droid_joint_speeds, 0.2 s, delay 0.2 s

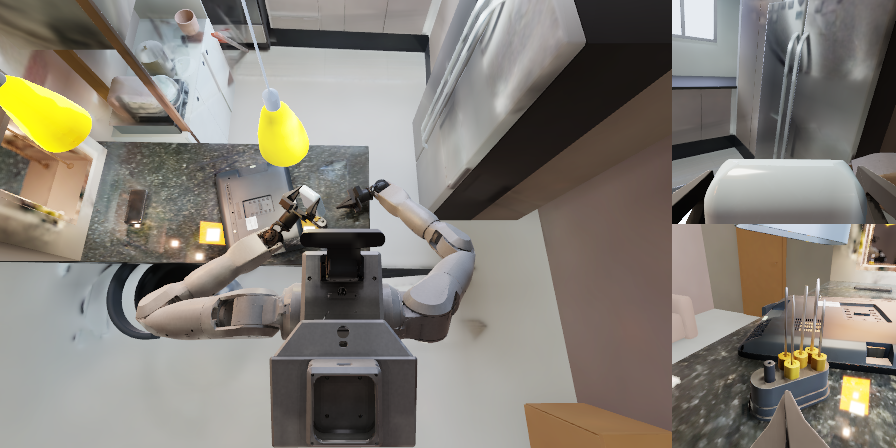R joints -38 -35 70 71 -53 25 78, 466 1 86, -43 90 0, 90 43 1, 0. L joints -7 64 -33 -133 49 -15 -13, 433 115 305, 78 -61 11, -62 -77 13, 86. Camera -20 15 1389, 30 0 -95, 0 -100 0

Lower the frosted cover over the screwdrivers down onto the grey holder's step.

[0.00, 0.00, 0.00, 0.00, 0.00, 0.00, 0.00, 1.00, -0.01, 0.00, -0.01, 0.04, -0.01, -0.03, 0.03, 0.49]
